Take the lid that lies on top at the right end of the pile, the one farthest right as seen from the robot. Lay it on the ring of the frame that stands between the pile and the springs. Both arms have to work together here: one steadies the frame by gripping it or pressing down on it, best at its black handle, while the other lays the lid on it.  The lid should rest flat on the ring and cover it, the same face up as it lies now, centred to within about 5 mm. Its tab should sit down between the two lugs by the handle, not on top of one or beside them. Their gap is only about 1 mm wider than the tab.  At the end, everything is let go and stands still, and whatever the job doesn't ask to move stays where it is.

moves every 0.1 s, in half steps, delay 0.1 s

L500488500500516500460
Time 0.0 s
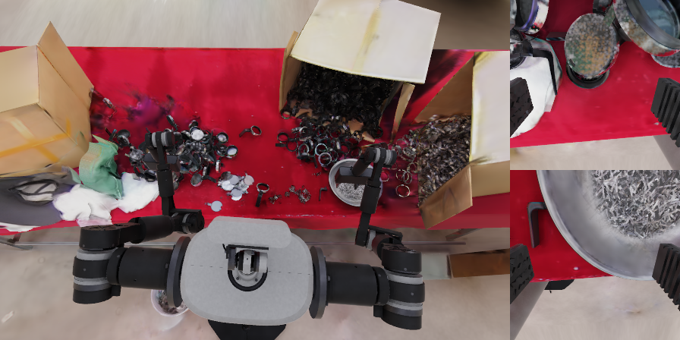C562 R612795383501600500600499494080e617776317 L401797400501600500600499490081e421774333

L503478501500534500460
L502474504501538502466
L500474504503538501484e446506513
L499474503502540499493e440504514
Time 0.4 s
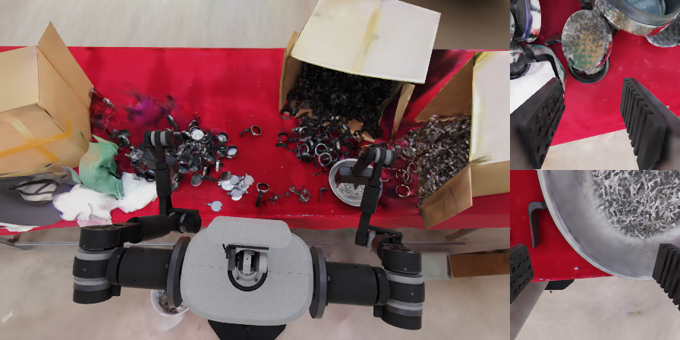C562 R612795383501600500600499494080e617776317 L402793399502600500594498465033e416774335

L494474501501540502500
L499472503501538502500
L500472504501538502500
L500484504501522502500
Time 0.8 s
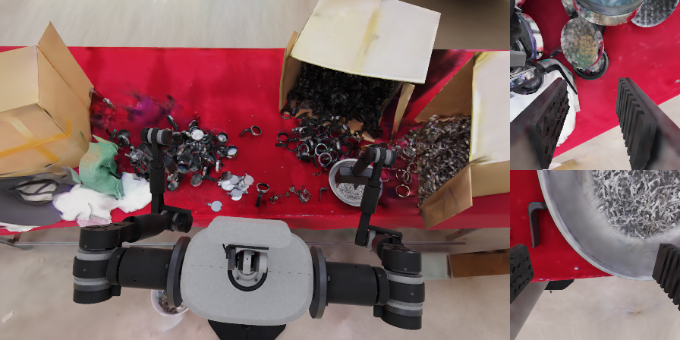C562 R612795383501600500600499494080e617776317 L401787399501600499578499438032e408774338

L499496503
hold
L504502503
L504502503
L503502501
hold
L511500508502506499500e504498503
L537500529504522498500e505492511
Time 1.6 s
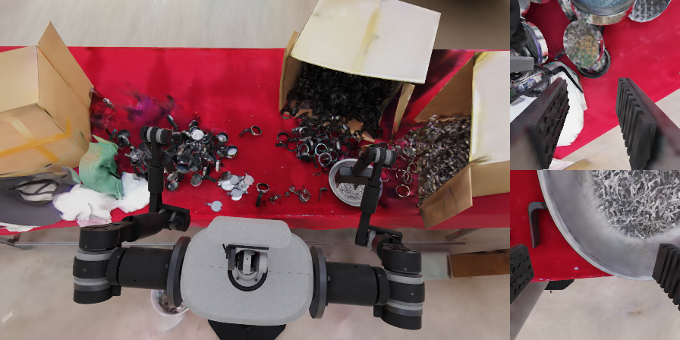C562 R612795383501600500600499494080e617776317 L401786400500600500577500436032e407773339

L572498551505542497500e508484521
L609496566508562498500e512474532
L641498572509578500500e515468539
L670502567509590500500e521460546
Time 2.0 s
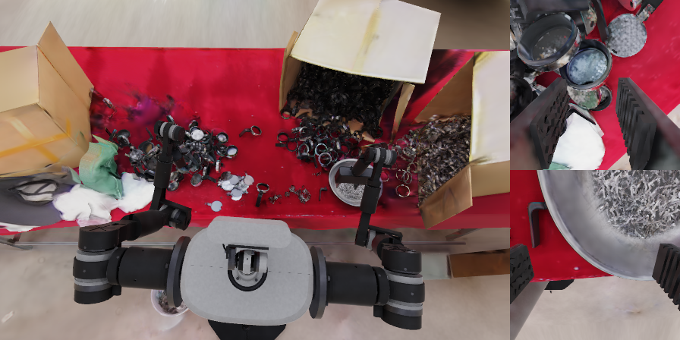C562 R612795383501600500600499494080e617776317 L423786413504600505542503409032e409768345

L688506553507596501500e525452550
L696514534505598502500e526446552
L690526512504598504500e528442551
L671538493503594505500e530442546
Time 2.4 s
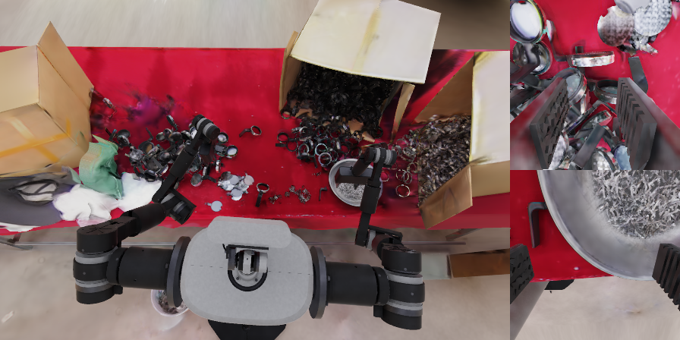C562 R612795383501600500600499494080e617776317 L464790420508600505469507405032e414758355

L647548480501588506500e530440543
L617554475500578509500e529440539
L587558477501568511500e529442535
L561556483500558509500e527446527
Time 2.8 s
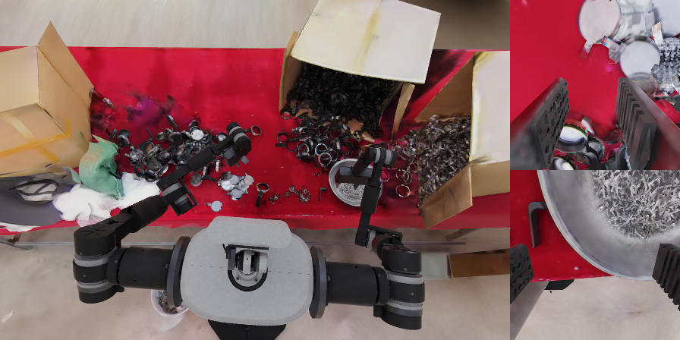C562 R612795383501600500600499494080e617776317 L491802415506600500420505440032e420747362

L535550489500546509500e524452521
L519540497500534509500e520460517
L508530503502524508500e517470512
L504516504502512504500e508482507
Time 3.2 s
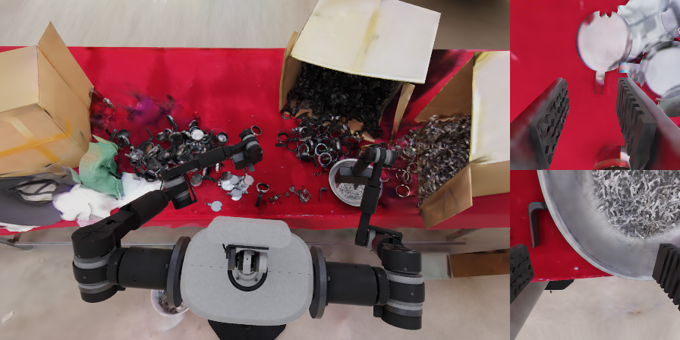C562 R612795383501600500600499494080e617776317 L496811414500600499407500464032e424739366

L501506502e502494504
hold
hold
hold
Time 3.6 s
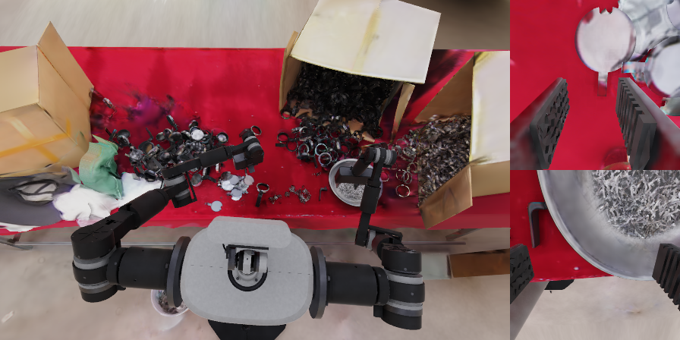C562 R612795383501600500600499494080e616776317 L496812414500600499406500465032e425738367

hold
R496500500e498500501
R484502504e495500503
R467504505e489498505
R450504507499502498500e482496509
R435506508498502496500e475496513
R419506507498500496500e470494515
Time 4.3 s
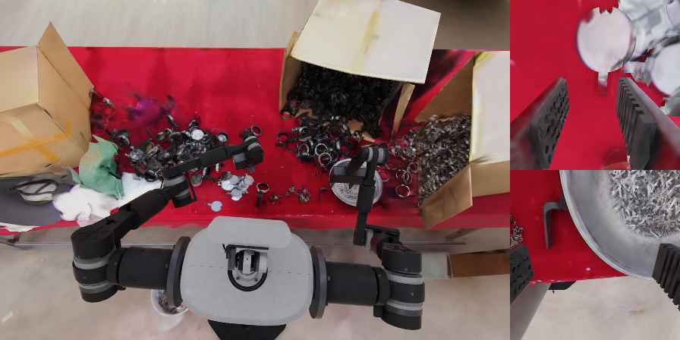C562 R603797384502600499600498492080e613776318 L496812414500600499406500465032e425738367

R405504507498500496500e466492517
R395504505500502496500e462490519
R386504501503502492500e461488520
R379502496504500489500e457486522
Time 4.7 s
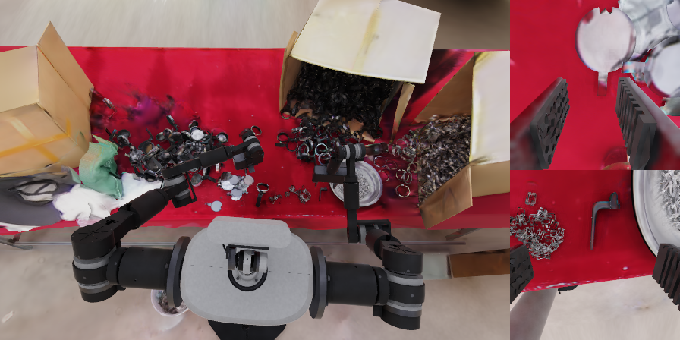C562 R582798385507600499599493489080e606774322 L496812414500600499406500465032e425738367

R377500490505500488500e455484522
R374498485510500488500e454482523
R376498480512500487500e453480522
R380498475515500486500e452478524
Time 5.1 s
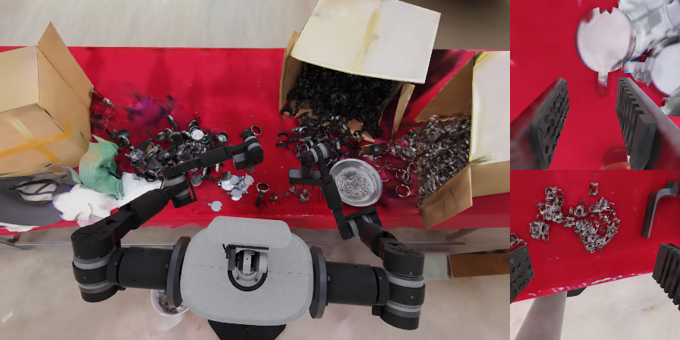C562 R557798382516599504598485486080e597770326 L496812414500600499406500465032e425738367

R385498471520500486500e454476523
R389498466522500487500e454474523
R400498465527500487500e454470525
R409498465531498487500e456470524
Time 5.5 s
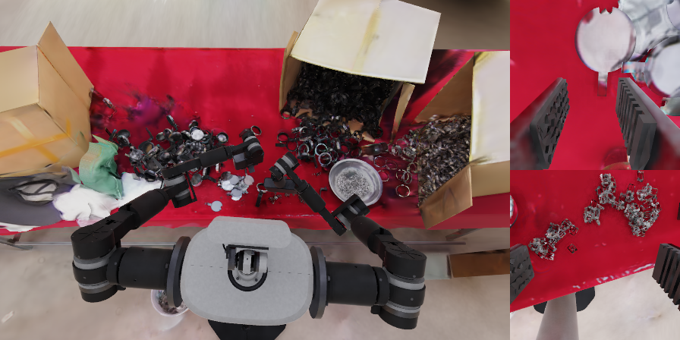C562 R535799375526594520595478479080e588765331 L496812414500600499406500465032e425738367

R419498467532498488500e458468523
R428500471536498491500e458466523
R438500475537498493500e462466523
R448500477538496495500e464464522
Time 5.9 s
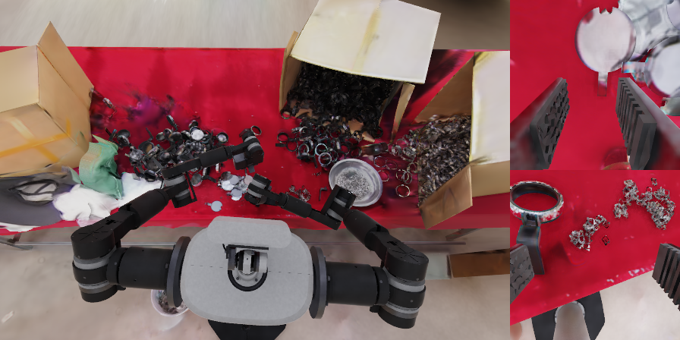C562 R520799369533584542593477472080e580759336 L496812414500600499406500465032e425738367

R456498484539494498500e466464522
R463498489540494500500e467466519
R469498496538494501500e467466519
R473496500535494503500e469466518
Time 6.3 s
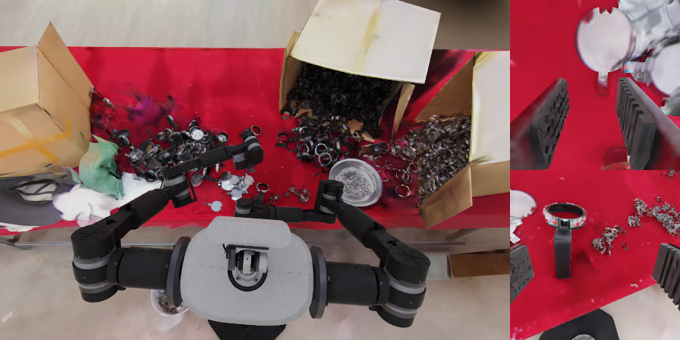C562 R513800367532569565594486469080e573752339 L496812414500600499406500465032e425738367

R479494504533492504500e472468516
R482494504531492504500e475472513
R486494507527492504500e479474511
R488494508522494504500e482478509
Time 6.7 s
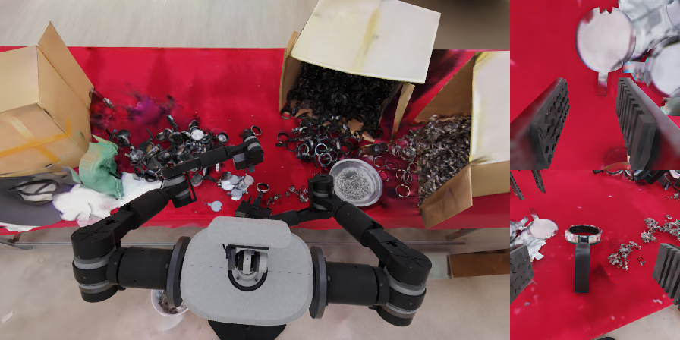C562 R509799368526553580596497471080e569746342 L496812414500600499406500465032e425738367

R490494507518494504500e486482507
R494496505513496503500e489486505
R496496504507498501500e495492503
R496498502e498496501
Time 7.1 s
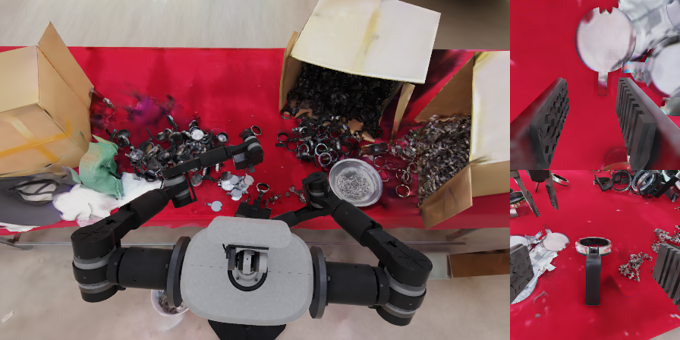C562 R508798369523546586596502473080e566744343 L496812414500600499406500465032e425738367

hold
hold
hold
hold
R501510502500500500460 L494502505500500500489
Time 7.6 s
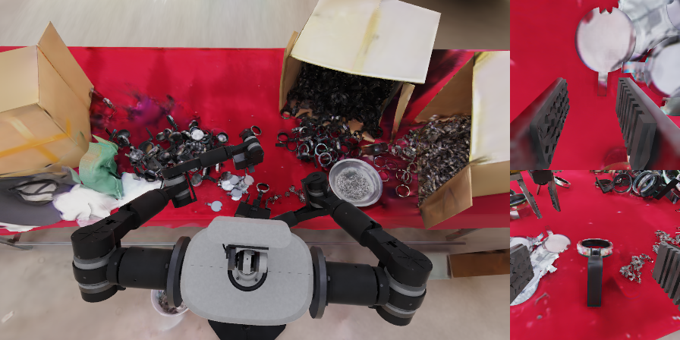C562 R508798369523545586596502473080e566744343 L496812414500600499406500465032e425738367

R502522504500500500460 L490508512498502501489
R503528505500502500471e514536479 L490510512497500499495e511518486
R503528505500502500490e516544474 L490510512e513526482
R507534501498504501495 L497512508
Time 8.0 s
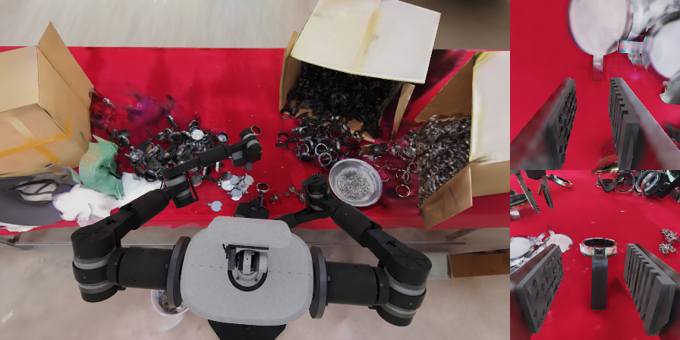C562 R507802370523545587596503473038e567747341 L494813418500600499406500466022e425738366

R504530504 L495516507
R504528507 L493514508497502499500
R504526507499502498500e514536475 L493514508e512508492
R504516504e515540472 L496508504e513510489
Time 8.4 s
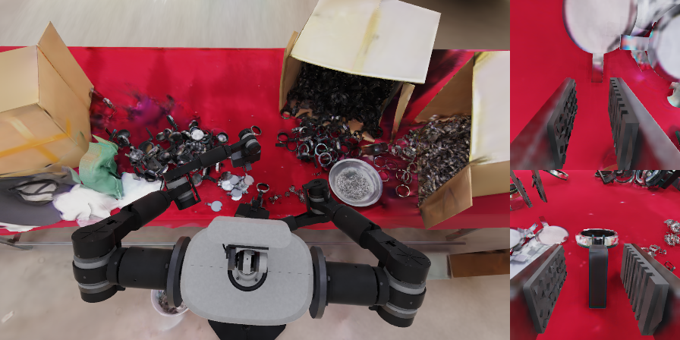C562 R508807373524544587596503472036e568752338 L492816420501600499406500467021e426740365

R506522499 L502508499
R504522504498502501500 L498512501
R503518505 L497512504
R503516505e510526479 L499512503498500501500
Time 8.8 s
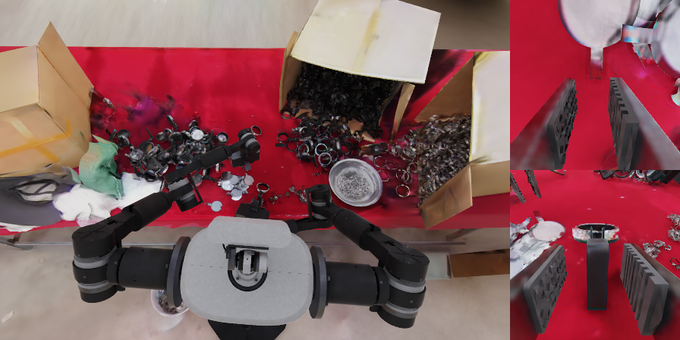C562 R508811373525545586596502471036e570757334 L492818420501600498406500467021e428741364

R503514505e512530476 L498510501
R507520501 L498508501
R504514503 L498508501
R504510504 L498508501
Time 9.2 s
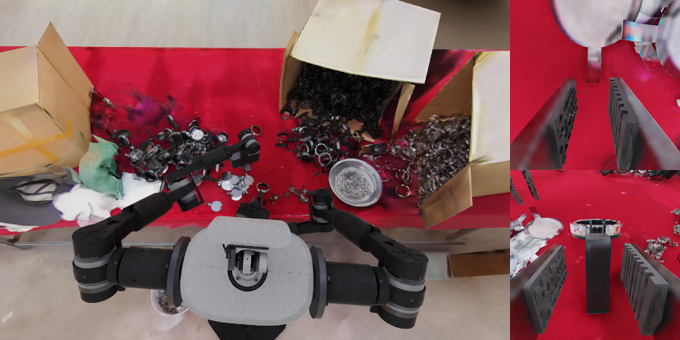C562 R509813374525545586596503471036e572761331 L492820420501600497406499467021e428741364

R503510505e506520481 L498508501
R503510505e509524478 L500506500
R506514499 L501506502
R503510501 L500506500
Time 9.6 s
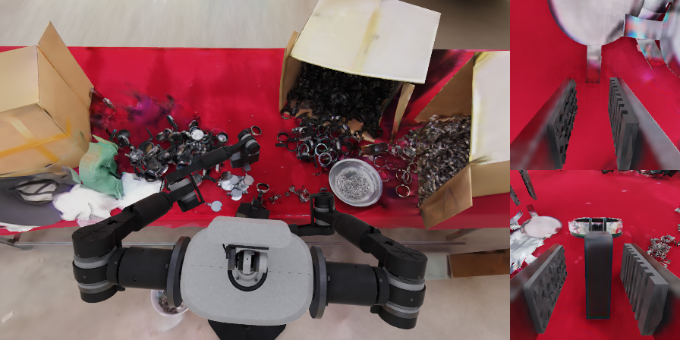C562 R509815375525545586596503471036e573763329 L492822420501600497406500467021e429741364

R502506504 L500504500
R502504504e504516482 L500504500
R502504504e505520479
R504510498 L500504500
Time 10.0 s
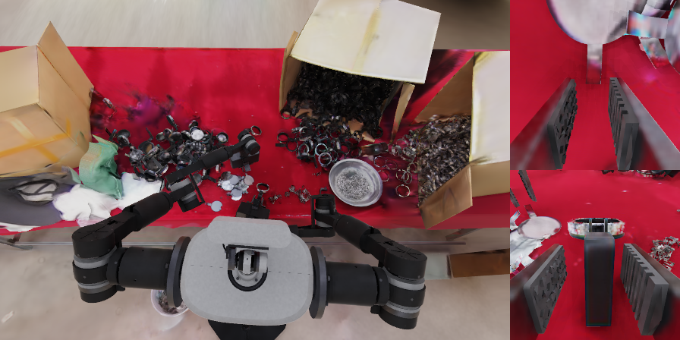C562 R510816377525545586596503471036e574765328 L492822420501600497406500466021e429741363

R503506501
R502504504 L500502500
R502504504e502512486 L500504500
R502504504e502516481
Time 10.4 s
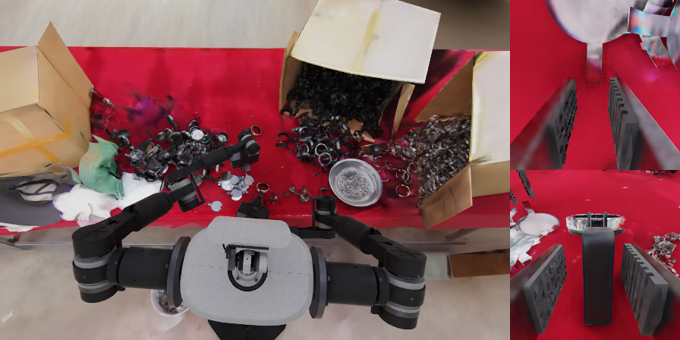C562 R509816377525545586596503471036e575766326 L491823421501600497406500466021e429741363

R504508498 L500504500
R503506501
R502504504 L502504499
R502504504
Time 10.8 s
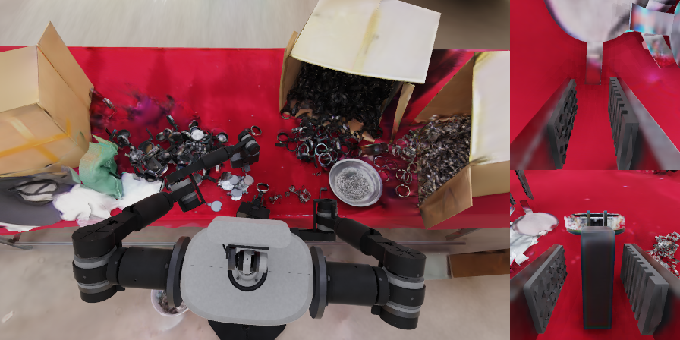C562 R510817378525545586596503471036e576768324 L492824421501600497406500466021e429741363

R502504504e501514484 L500504500
R503504501e502516481
R504508496
hold
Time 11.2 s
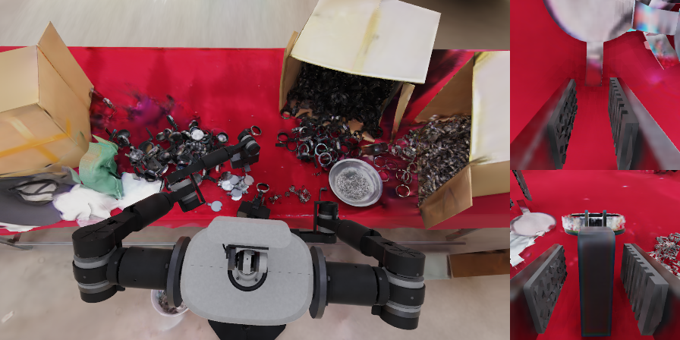C562 R510818378525545585595503470036e576770322 L491824421501600497406500466021e430741363

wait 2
L501500497
L500502496
L500504496
L500502496
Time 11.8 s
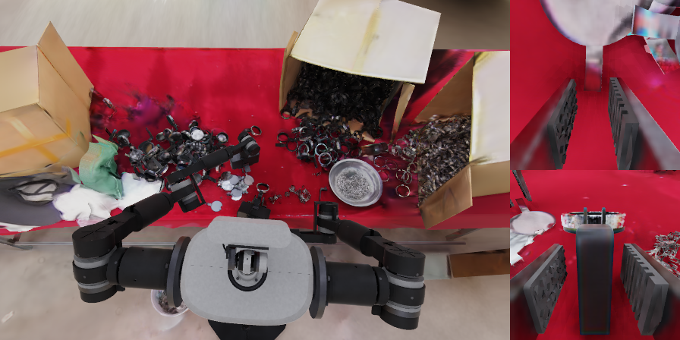C562 R510818378525545585595503470036e576770322 L492825420501600497406500467021e430741363

Re499512485 L500502496
Re500512482 L500502496
R501504497
R500498500500502500463 L500500500499500498479
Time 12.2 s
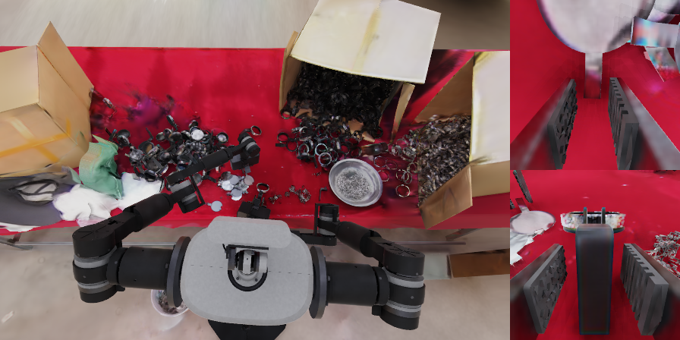C562 R510819378525546585596502470036e577771320 L492825419501600497406500467021e429742363

R498498501500502500463 L500500500499500498479
R498500501500500500480 L500500500500498500492
R500500500500500500481 L500500500500500500492
R500500500500500500482 L500500500500500500492
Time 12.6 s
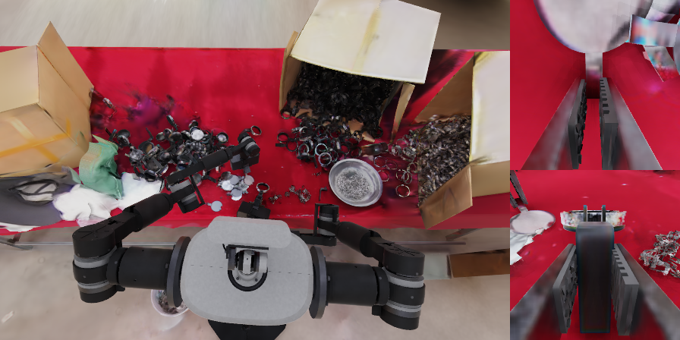C562 R510819378526546585595503470019e576771320 L492825419501600497406500467009e429742363

R500500500500500500482
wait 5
L504498498
L506498499
L513496498
L516494496
L516488496
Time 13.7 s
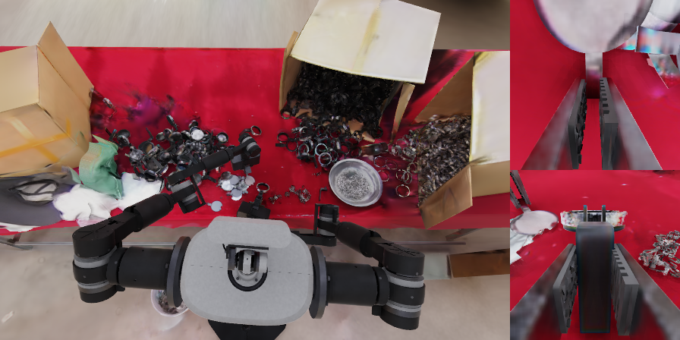C562 R510819378526546585595503470019e576771320 L494825418501600496406500467009e430742362

L517484498
L513478500
L509476500
L504476500
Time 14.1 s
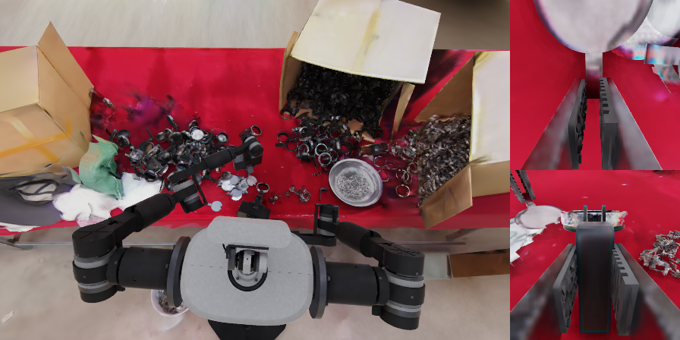C562 R510819378526546585595503470019e576771320 L496822418501600496406499467009e432740362

L503474501
L503474501
L501474502
L501474502
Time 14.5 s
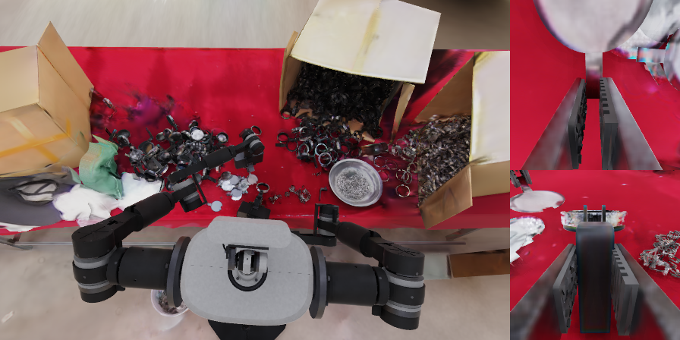C562 R510819378526546585595503470019e576771320 L496817417501600496406499467009e432739363

L501474502
L501486502
L500496500
hold
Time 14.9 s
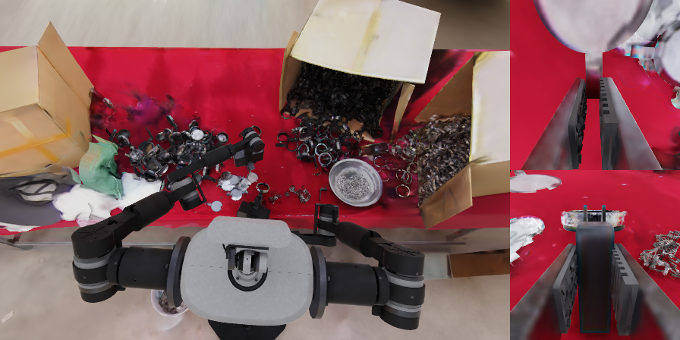C562 R510819378526546585595503470019e576771320 L497813418501600496406499467009e431739364

hold
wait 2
Le501498502
L502500499500496500492e503498501
L501500497498492501493e502498499
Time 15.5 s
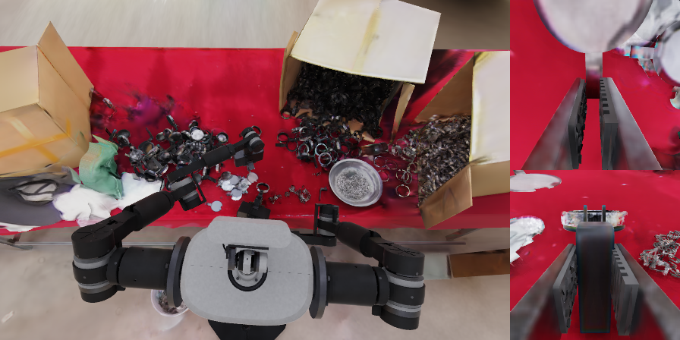C562 R510819378526546585595503470019e576771320 L496813417501600496406499465009e431739364

L504498496498488501492e502498499
L506498495500484500492e500500500
L507498492498482501493e500502500
L504502489498478501493e500500500
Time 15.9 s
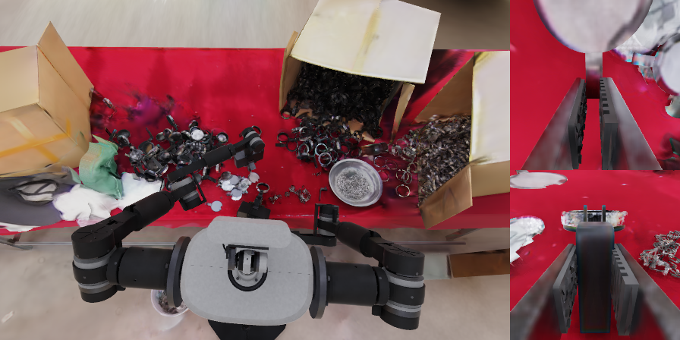C562 R510819378526546585595503470019e576771320 L497813417501600495410499455009e431739364

L507498487497474499492e500502500
L507500487496472502492e502500499
L511498486496468502492e504498500
L513496485498468501492e502500499
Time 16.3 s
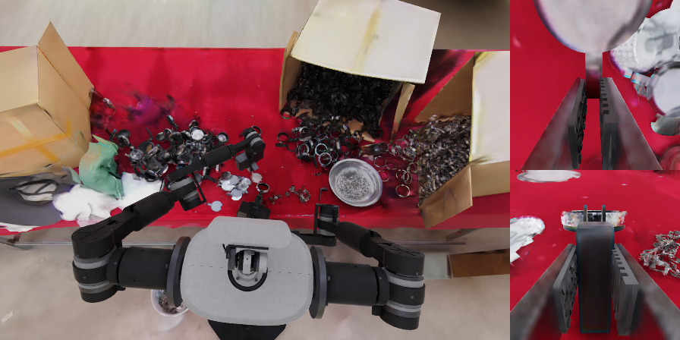C562 R510819378526546585595503470019e576771320 L499813414501600493423497437009e431738364

L510498484496466502492e500502500
L509498482496462502492e502500499
L511498481496460502492e502500499
L511498481496460504492e504500498
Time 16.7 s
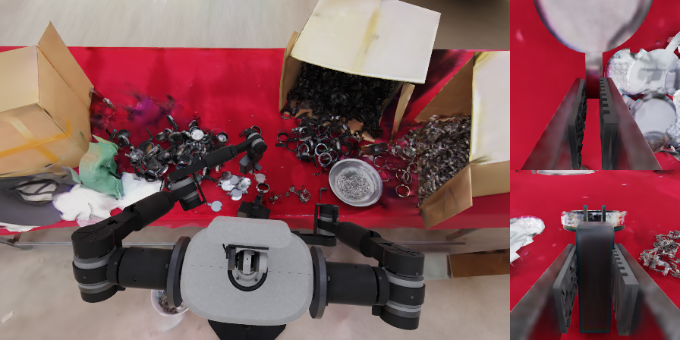C562 R510819378526546585595503470019e576771320 L501811411502600492444494418009e432738364

L511498481496458504492e506498499
L514496479497458504492e502500499
L512498479496458504492e502500499
L512498479496456504492e504500498
